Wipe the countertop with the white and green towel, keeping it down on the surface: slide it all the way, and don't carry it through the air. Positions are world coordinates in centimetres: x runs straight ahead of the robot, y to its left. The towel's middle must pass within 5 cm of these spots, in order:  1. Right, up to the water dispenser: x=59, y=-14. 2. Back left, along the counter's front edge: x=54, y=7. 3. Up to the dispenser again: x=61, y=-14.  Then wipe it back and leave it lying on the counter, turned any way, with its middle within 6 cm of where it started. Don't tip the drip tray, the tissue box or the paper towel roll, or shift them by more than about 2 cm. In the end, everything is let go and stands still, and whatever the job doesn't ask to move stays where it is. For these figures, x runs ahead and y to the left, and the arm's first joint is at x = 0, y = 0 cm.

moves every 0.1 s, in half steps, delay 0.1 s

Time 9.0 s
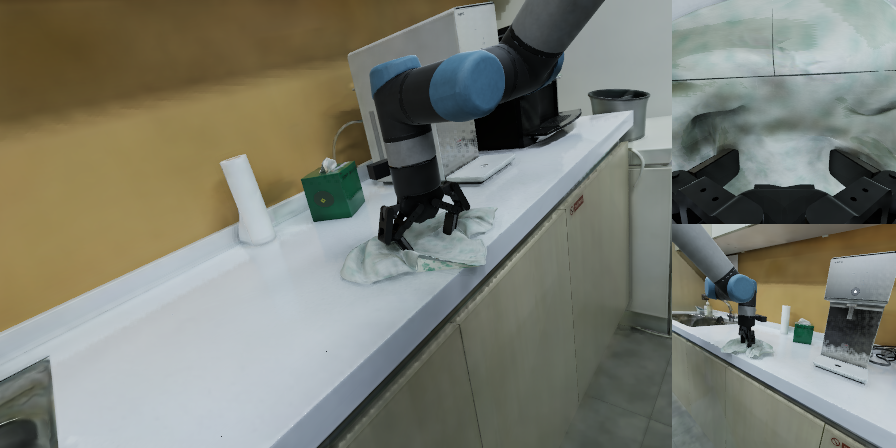C518 R524572397500600500593500536085

R451496432
R466496453
R492496492
R508496517
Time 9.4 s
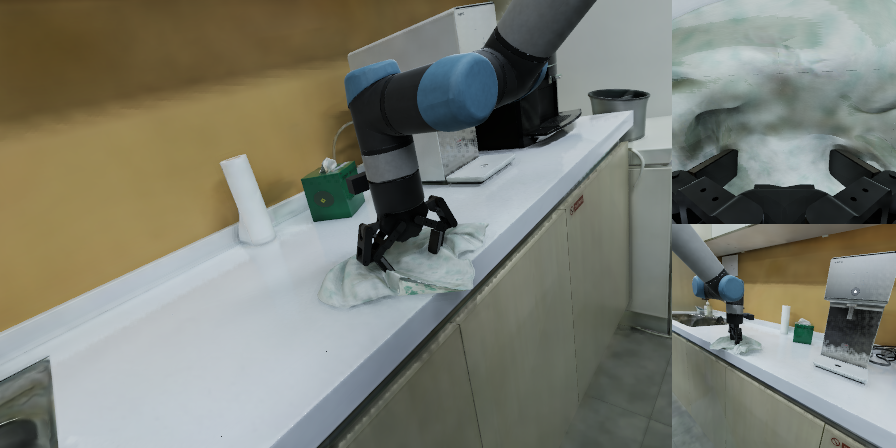C518 R514572383500600500593500536085

R532496556
R544496580
R561498609
R568498622
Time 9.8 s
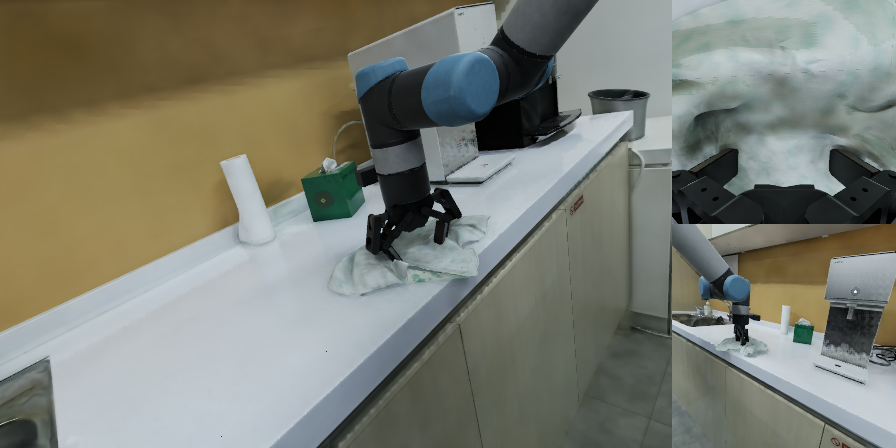C518 R520572393500600500593500536085

R574500630
R574498630
R567498620
R560498607
